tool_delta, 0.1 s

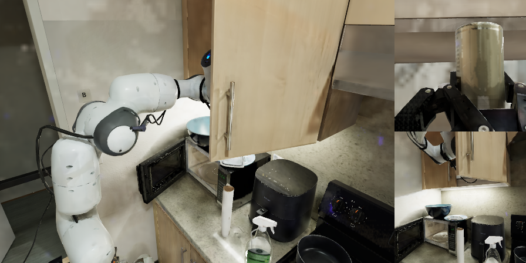R 284 267 1002, 72 44 53, -58 -1 81, 54. Camera 986, 0 42 91, 100 0 0

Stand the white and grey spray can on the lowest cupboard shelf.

R488500526500501498459
